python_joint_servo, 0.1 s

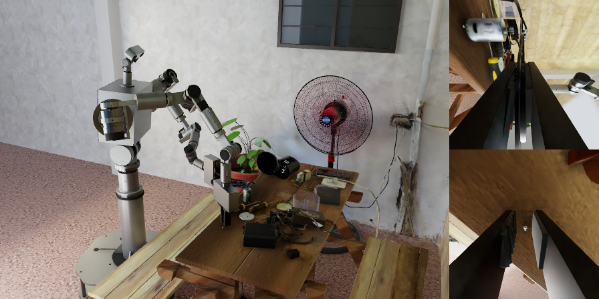R joints 13 96 -109 -69 60 -39 122, 461 -385 27, 0 0 -100, 53 -85 0, 18. L joints 41 98 -20 -67 -111 -41 -22, 435 -113 95, 67 -74 0, 0 0 100, 7. Camera 617 -1835 875, -10 93 -34, 99 11 0
right.servo_j([0.232, 1.672, -1.899, -1.205, 1.049, -0.673, 2.131])
right.gripper.move(0.018)
left.servo_j([0.719, 1.704, -0.341, -1.173, -1.946, -0.720, -0.379])
left.gripper.move(0.007)

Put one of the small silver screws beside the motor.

right.servo_j([0.233, 1.667, -1.887, -1.213, 1.052, -0.652, 2.112])
left.gripper.move(0.000)
